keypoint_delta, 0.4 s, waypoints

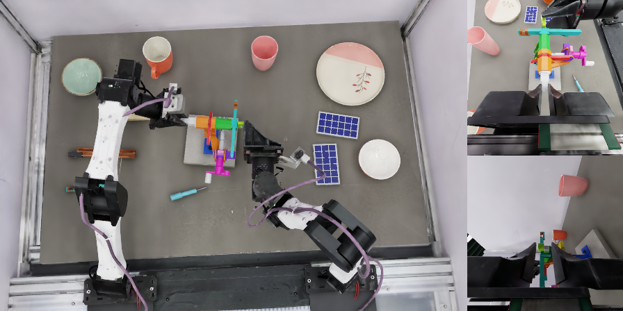R 39 1260 414, 2 2 100, 2 100 -2, 33. L -139 1256 434, 86 51 -7, -7 -1 -100, 13. Camera 1441, 0 97 26, 100 0 0

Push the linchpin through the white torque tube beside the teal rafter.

R500497500501492499499501501 L500500500501500513499500487
